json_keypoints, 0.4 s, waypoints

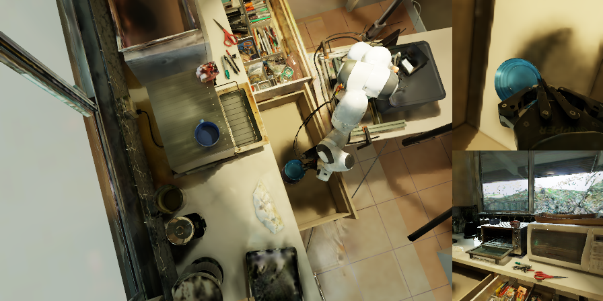R 325 372 102, 38 -15 -91, -90 -29 -32, 4. Camera 796 507 1773, -3 -18 -98, -98 19 0
{"arm": {"points": [279.7, 389.9, 212.1, 335.9, 375.4, 106.4, 314.2, 368.4, 98.6]}}

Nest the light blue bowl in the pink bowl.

{"arm": {"points": [288.4, 405.0, 195.0, 346.7, 391.7, 90.5, 328.6, 385.5, 83.2]}}
